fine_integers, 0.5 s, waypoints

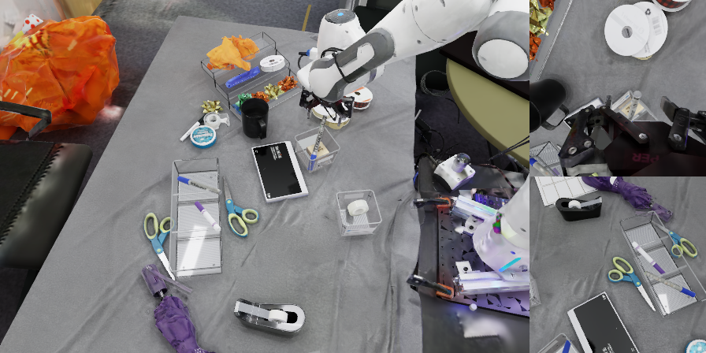R 481 -285 98, -1 -1 -100, -99 13 1, 85. Camera 472 571 1019, 12 -56 -82, -98 -21 0
48146,-28494,9791,20651,-23532,12,8511

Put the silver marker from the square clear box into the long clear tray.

48288,-28607,9608,20787,-23484,62,1211
